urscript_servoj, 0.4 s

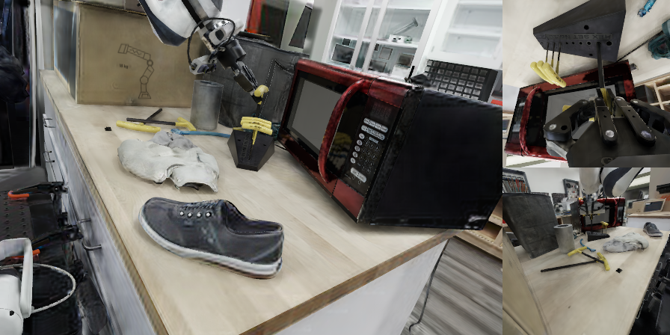R joints 9 19 3 -109 -62 135 102, 704 27 165, 46 -53 -71, 75 66 0, 13. Camera 136 -659 303, 61 70 -37, 79 -59 18
servoj([0.1486, 0.3312, 0.0500, -1.9023, -1.0851, 2.3500, 1.7866])
rq_move(217)

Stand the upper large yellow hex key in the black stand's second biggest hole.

servoj([0.1506, 0.3540, 0.0419, -1.8987, -1.1096, 2.3659, 1.8267])
rq_move(255)
